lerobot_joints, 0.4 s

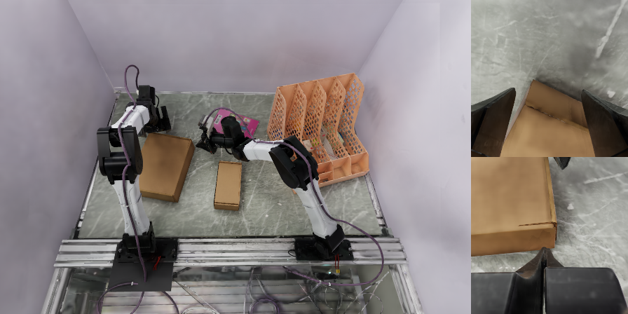R joints 40 137 89 27 -32 -11, 417 157 52, 27 91 -30, 96 -28 0, 0. L joints 3 121 92 -33 -8 -11, 481 341 51, 46 14 -87, 28 -96 -1, 84. Camera -186 43 943, 52 -4 -85, -1 -100 4
{"right_j1.pos": 40.0, "right_j2.pos": 136.7, "right_j3.pos": 89.1, "right_j4.pos": 26.8, "right_j5.pos": -31.9, "right_j6.pos": -10.7, "right_grip.pos": 0, "left_j1.pos": 2.9, "left_j2.pos": 120.8, "left_j3.pos": 92.0, "left_j4.pos": -33.0, "left_j5.pos": -7.7, "left_j6.pos": -11.3, "left_grip.pos": 92}

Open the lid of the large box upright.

{"right_j1.pos": 41.9, "right_j2.pos": 138.9, "right_j3.pos": 91.6, "right_j4.pos": 27.1, "right_j5.pos": -32.3, "right_j6.pos": -10.0, "right_grip.pos": 0, "left_j1.pos": 2.4, "left_j2.pos": 119.9, "left_j3.pos": 90.7, "left_j4.pos": -32.9, "left_j5.pos": -7.8, "left_j6.pos": -11.9, "left_grip.pos": 92}
